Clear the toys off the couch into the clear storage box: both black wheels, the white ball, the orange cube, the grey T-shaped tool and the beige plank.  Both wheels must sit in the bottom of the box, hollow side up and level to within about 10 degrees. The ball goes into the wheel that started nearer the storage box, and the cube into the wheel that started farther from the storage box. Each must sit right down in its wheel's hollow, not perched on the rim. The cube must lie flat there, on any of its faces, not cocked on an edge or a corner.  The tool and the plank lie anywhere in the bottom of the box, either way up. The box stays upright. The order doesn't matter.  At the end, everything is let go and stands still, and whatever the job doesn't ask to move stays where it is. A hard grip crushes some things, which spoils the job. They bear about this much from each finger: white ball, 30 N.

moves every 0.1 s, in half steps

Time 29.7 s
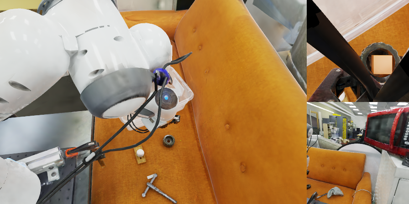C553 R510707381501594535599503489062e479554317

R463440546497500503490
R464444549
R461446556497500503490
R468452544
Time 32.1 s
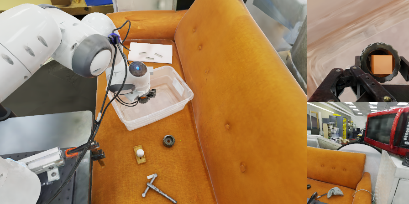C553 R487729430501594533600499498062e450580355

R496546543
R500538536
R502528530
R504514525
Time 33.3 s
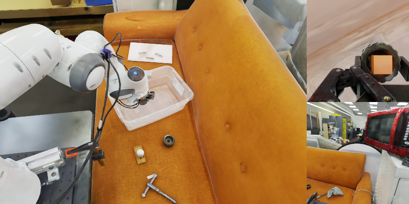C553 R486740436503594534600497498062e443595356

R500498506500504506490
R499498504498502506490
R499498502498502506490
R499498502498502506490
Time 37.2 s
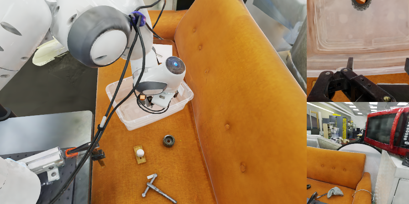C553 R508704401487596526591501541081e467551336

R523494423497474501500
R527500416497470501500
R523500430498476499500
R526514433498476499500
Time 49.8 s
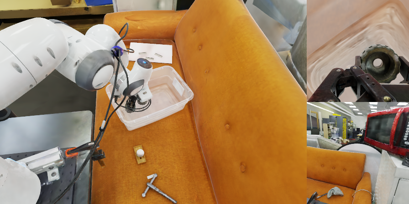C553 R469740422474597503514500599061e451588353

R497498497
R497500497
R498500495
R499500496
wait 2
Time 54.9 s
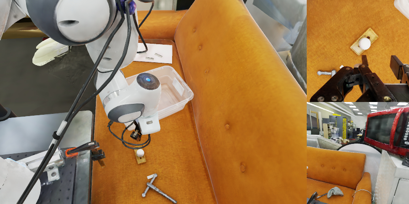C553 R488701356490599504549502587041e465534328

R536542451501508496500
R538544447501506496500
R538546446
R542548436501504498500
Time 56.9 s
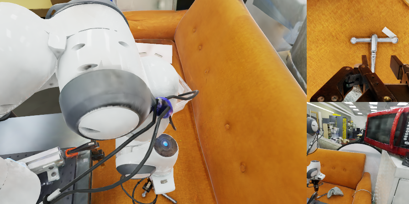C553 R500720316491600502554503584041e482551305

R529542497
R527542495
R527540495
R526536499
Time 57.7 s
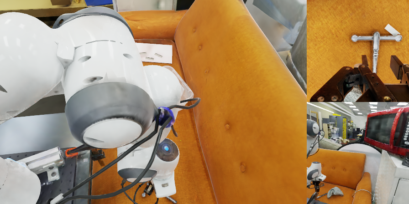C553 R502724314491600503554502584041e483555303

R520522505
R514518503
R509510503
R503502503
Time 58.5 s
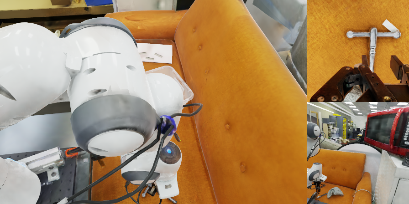C553 R504727315492600504553501585041e484558303

R496494501
R496494499
R496494499
R496494499
R496494499
R496512499
R494530500
R494548500
R493564502
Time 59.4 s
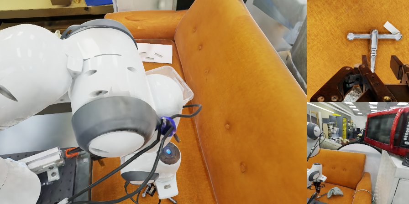C553 R503729315492600504553501585041e484560303

R499558502
R503560503
R507558505
R509556505
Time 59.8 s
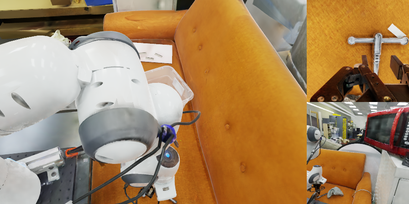C553 R502734315490599504553502585041e485565303

R509548505
R507544505
R507540505
R507540505
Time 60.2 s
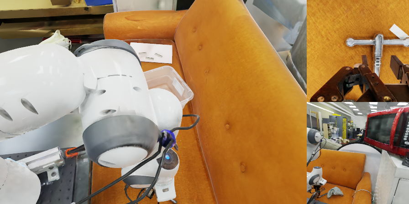C553 R502738315490599504553502585041e485569303

R507540505
R505540504
R506538502
R506532502
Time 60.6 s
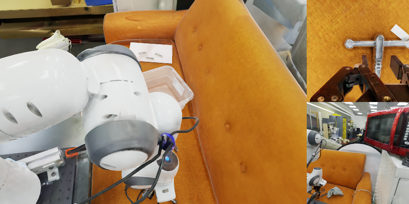C553 R502741315490599504554502584041e485571303

R508528503
R508522503
R506520502
R506520502
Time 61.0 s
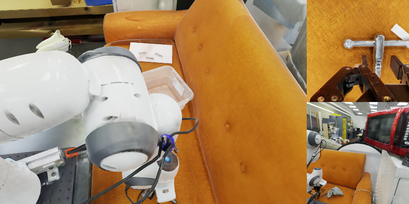C553 R502742315490599504554502584041e485572303

R504520501
R504518501
R504514501
R502508501
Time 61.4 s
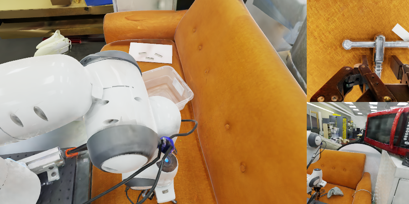C553 R502744316491600504553501585041e485575303

hold
hold
R501496496
R502496494
R500496494
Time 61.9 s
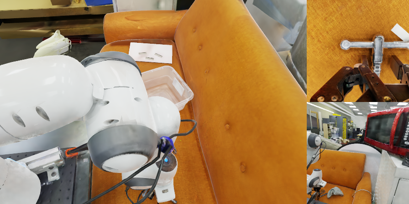C553 R503744316492600504553501585041e485575304

R499496496
R499496497
R498496499
R499496502
R499496502
R498496499
R498496499
R498496499
R500496500
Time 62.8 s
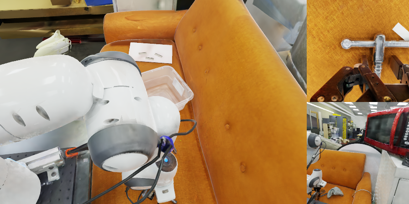C553 R503745315492600504553501585041e485575304

R498496499500500500460
R498496499499500502460
R498496499499500502462
R496496499499500502472
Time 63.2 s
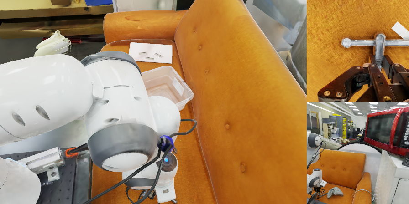C553 R503744315492600504553501585017e485575304

R496498499499500502482
R496498501499500502483
R496498501499500502483
R497500501499500502483
R498500499
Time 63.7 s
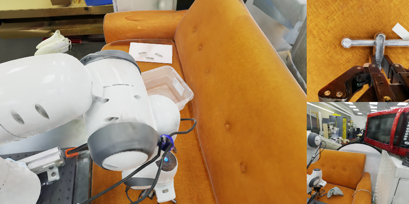C553 R503744315492600503552501585016e485575304

hold
hold
hold
R502462507
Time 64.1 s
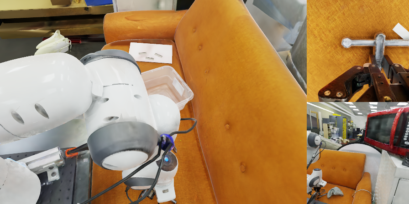C553 R503744315492600503552502585016e485573304

R506424513
R506388536
R503364558
R497358582
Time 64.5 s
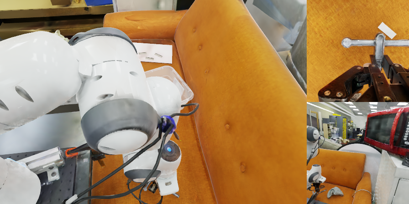C553 R505731320492600503552502585016e483562307

R491362599
R487372610
R487382614502500501490
R489392617502490501490
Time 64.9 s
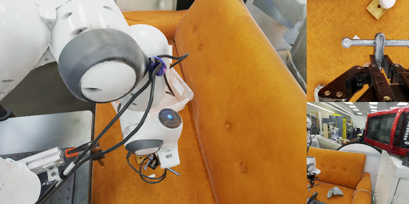C553 R505713336492600503551502586016e476546317

R491400617502482501490
R492418607503478499490
R493434597503478499490
R495446587501480498490
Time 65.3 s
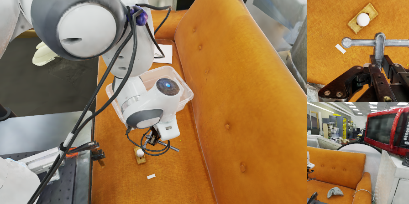C553 R503701354491600503542501591016e468536324

R499466557500486500490
R503474558500486500490
R506476568501484498490
R509476584501482498490
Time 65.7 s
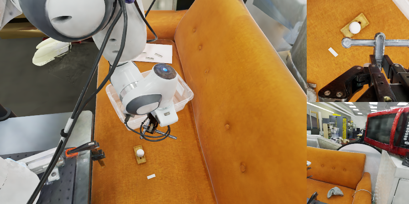C553 R500696363490600502535502594016e463532328

R512482570501484498490
R510486575501484498490
R510488580501482498490
R509490590501480498490
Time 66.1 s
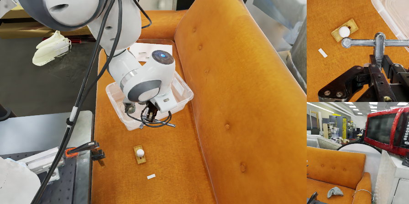C553 R499692374490600501527502596016e460531332

R512494574501486498490
R508500579501484496490
R507506583501484496490
R505510595501480498490
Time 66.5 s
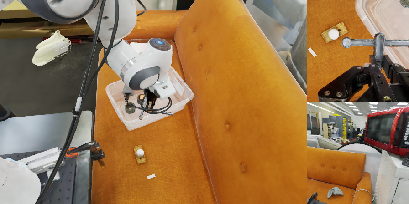C553 R497690384491600500519502598016e457532336

R509514577503486499490
R509524584503484499490
R507534587503482499490
R503540599503480499490
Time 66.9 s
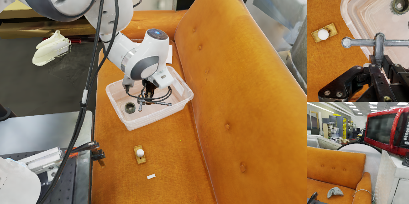C553 R495689395491600499511502599016e455534340

R505538582503484499490
R502550585503484499490
R500562585503484499490
R498572590503482499490
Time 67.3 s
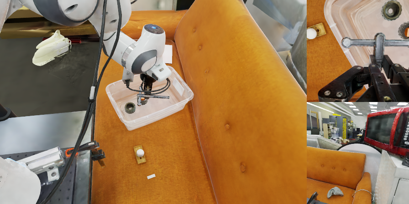C553 R493693405491600498503502600016e453540344

R501564575504486499490
R500580561504490499490
R498594548504494501490
R498608542
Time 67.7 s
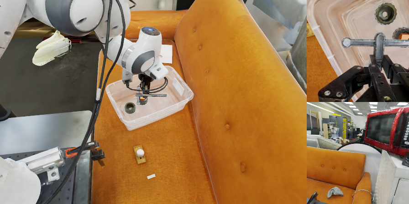C553 R491701411491600498498502600016e453548349

R500590536
R501596528
R501600522
R500610517507498498490
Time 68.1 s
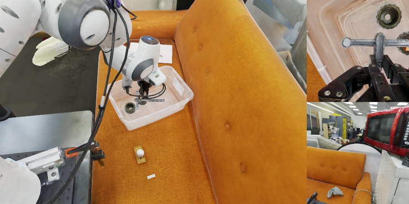C553 R488712412490599496497504600016e454558351

R503592516507498498490
R503600516508500496490
R504600518508500496490
R504596518510500497490
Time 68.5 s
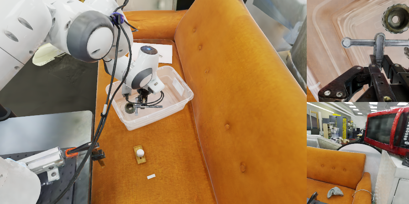C553 R487721410489599495497504600016e454566352

R506594519510500495490
R507586517510500495490
R508576520510500495490
R508566520508500496490
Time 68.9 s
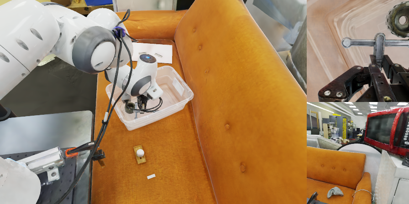C553 R486731410490599496497504600016e454575352

R510550520508500496490
R510544520508500496490
R509542518508500496490
R509542516508500496490
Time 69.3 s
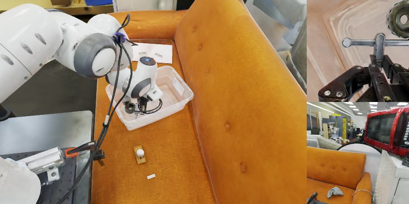C553 R486734410490599497497503600016e454579352

R508544513508500496490
R507548511507500498490
R503550510507500498490
R504548508505500498490
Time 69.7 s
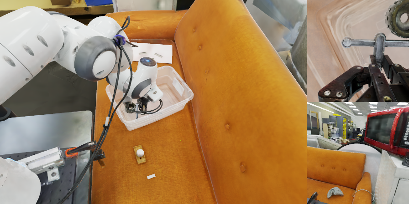C553 R487736411490599497497503600016e454581352

R502544507505498498490
R502540507505498498490
R505532510507500498490
R507526511507500498490
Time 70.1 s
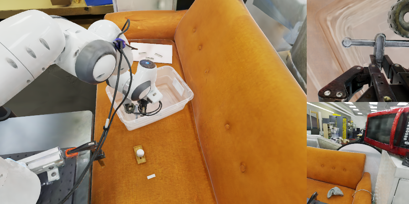C553 R486738410490599497497503600016e453583352

R509524512507500498490
R507522511507500498490
R504518508
R502510505
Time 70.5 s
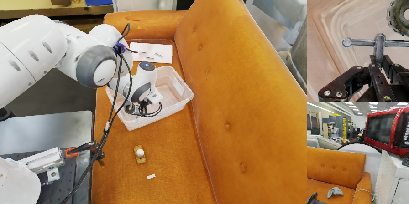C553 R487741412492600499497501600016e453586352

R501502503
hold
hold
hold
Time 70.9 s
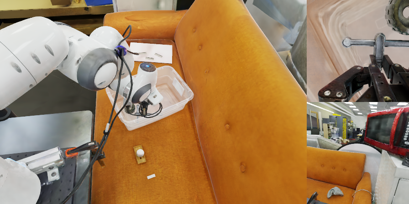C553 R487741412491600500498500600016e454587351

hold
hold
hold
hold
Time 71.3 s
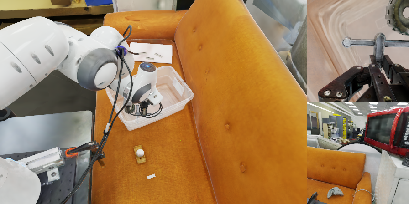C553 R487741412491600500497500600016e454587351

hold
hold
R499498497498500499518
R499498497498500499518
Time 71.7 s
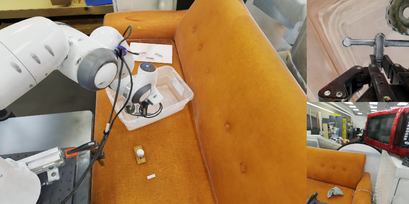C553 R487741412491600500497500600021e454587351

R499498497498500499517
R499498497498500499509
hold
hold
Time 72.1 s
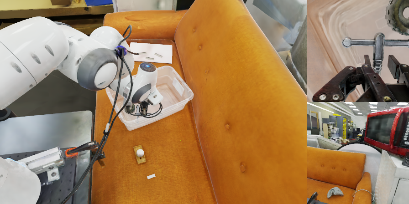C553 R487741412491600500497500600034e454587351

hold
hold
hold
hold
R501498496
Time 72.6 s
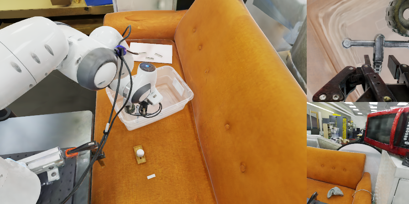C553 R487741412491600500496500600034e454586351

R501472498
R501448498
R499410496499508502500
R499380491500516506500
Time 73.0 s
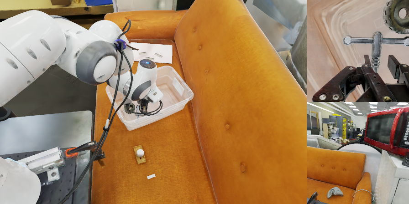C553 R488736412492600499497500600034e454580352

R496362482500530511500
R494354470501542515500
R489356454502550520500
R482358443503552522500
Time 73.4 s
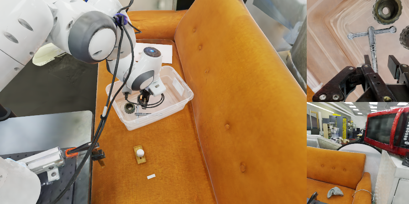C553 R490717410488599502516500599034e457562349

R478366429505552523524
R477372420507552524524
R480396412507550522520
R483416409509546518510
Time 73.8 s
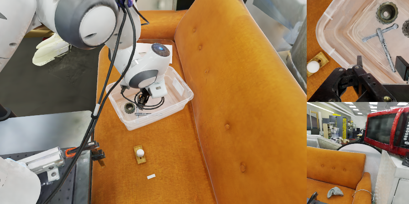C553 R489701398479597508540502592057e461545340

R487438423508540513500
R489462424509538512500
R492480427509538510500
R495490435510536508500
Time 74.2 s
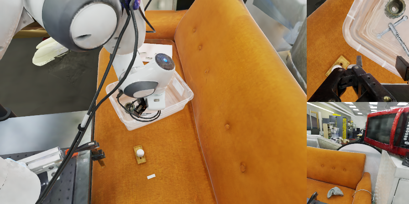C553 R487697384475596513557504582057e466537329

R500506434512536508500
R505516436514536507500
R509518444514534507500
R510530446515534505500
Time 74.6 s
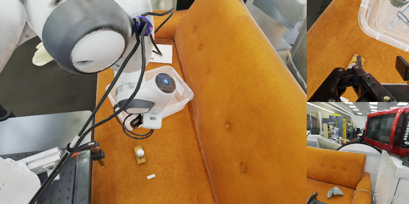C553 R486699371473594520571505570057e472537318

R513542450517536506500
R513546458518534504500
R515554458518536504500
R517558457518538504500
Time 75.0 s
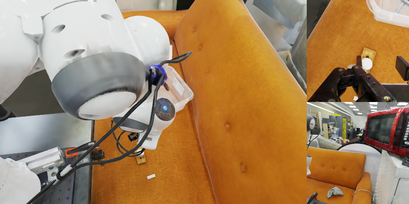C553 R485705359474592529581505558057e479543305

R521556465518536504500
R521560463518538502500
R525560466518538502500
R524554473517536500500
